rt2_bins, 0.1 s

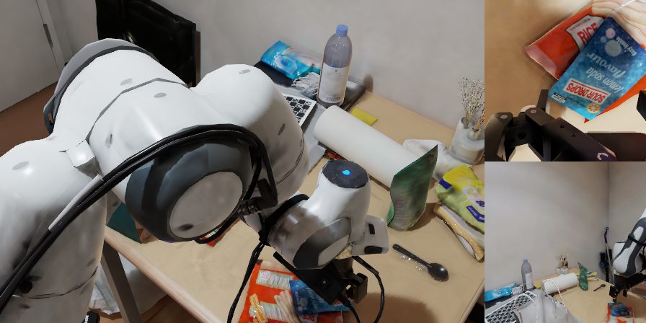R 501 -135 75, 4 -3 -100, 13 99 -2, 88. Camera -8 -330 971, 54 44 -72, 64 -77 0

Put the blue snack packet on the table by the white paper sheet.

0 130 125 127 128 129 113 1
